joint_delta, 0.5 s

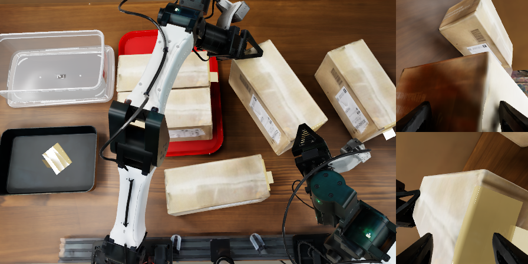R joints 44 32 22 -14 40 80, 241 -163 216, 94 3 -33, -28 -46 -84, 51. L joints -18 137 132 -61 54 -3, 456 -60 208, -5 -85 -52, -43 -45 78, 57. Camera 34 67 920, 30 1 -95, -4 -100 -2

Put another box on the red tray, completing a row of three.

R300586691488117360499 L527400547444506377499
